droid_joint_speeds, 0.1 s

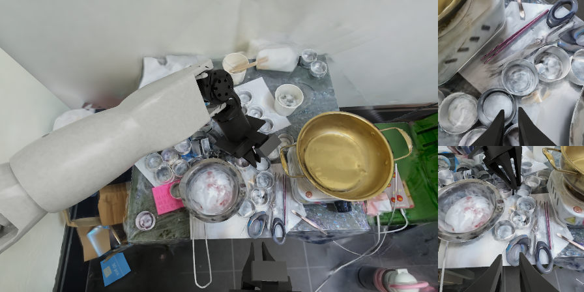R joints 37 -35 10 140 -40 -31 -38, 365 -222 117, 84 1 -54, 1 -100 0, 16. L joints 58 2 -76 -51 5 -3 79, 555 -228 44, -43 -44 -79, -72 70 0, 13. Camera 366 -172 600, 37 5 -93, 3 -100 -4

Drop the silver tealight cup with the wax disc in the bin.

[0.00, 0.00, 0.00, 0.00, 0.00, 0.00, 0.00, 0.82, 0.03, -0.03, 0.01, 0.05, 0.01, -0.02, 0.04, 0.84]
